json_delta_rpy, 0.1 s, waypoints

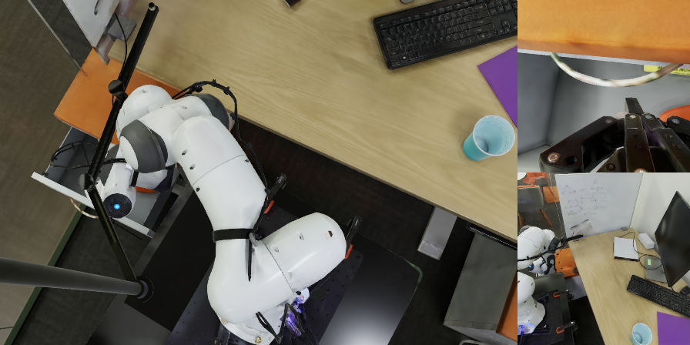R 551 -72 471, 42 -32 -85, -90 -22 -36, 0. Camera -2 66 2156, 11 -19 -98, -87 -49 0

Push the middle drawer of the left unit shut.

{"arm": {"position": {"x": 10.0, "y": 15.0, "z": -4.6}, "rotation": {"roll": 17.1, "pitch": -2.1, "yaw": -10.0}}}
